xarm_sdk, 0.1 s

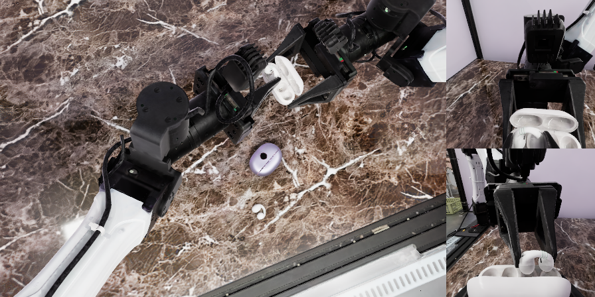R 299 -60 180, -16 99 0, 99 16 -2, 68. L 308 -37 206, 25 -95 -19, -97 -26 1, 26. Camera 135 98 757, 18 -7 -98, -37 -93 0
right.set_servo_cartesian([298.7, -60.4, 180.3, -90.2, -88.7, 9.4])
right.set_gripper_position(609)
left.set_servo_cartesian([307.7, -37.1, 206.4, 176.3, -79.1, -71.3])
left.set_gripper_position(232)

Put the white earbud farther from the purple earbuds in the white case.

right.set_servo_cartesian([298.5, -60.4, 180.2, -90.0, -88.8, 9.1])
right.set_gripper_position(243)
left.set_servo_cartesian([310.6, -42.4, 204.4, 180.5, -79.5, -75.1])
left.set_gripper_position(198)
